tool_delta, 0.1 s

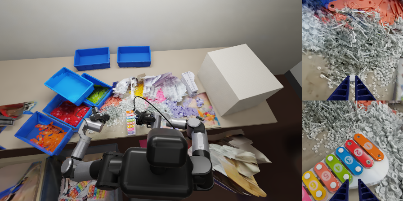R -105 1188 480, -63 67 38, 51 -1 86, 15. L -353 1172 466, 2 83 56, 87 -29 40, 10. Camera 1284, 2 88 48, 100 -2 0

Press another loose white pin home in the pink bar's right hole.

R495511486499494498501 L498513502497505505490
